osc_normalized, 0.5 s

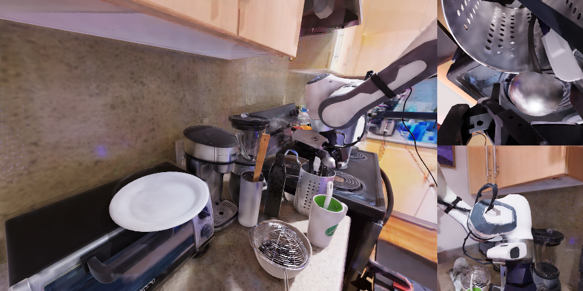R 405 -289 189, -22 -33 -92, 86 -52 -2, 75. Camera 318 493 486, 62 -71 -34, -75 -66 2

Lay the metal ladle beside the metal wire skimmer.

[0.001, 0.002, -0.002, 0.000, 0.000, 0.000, -0.81]
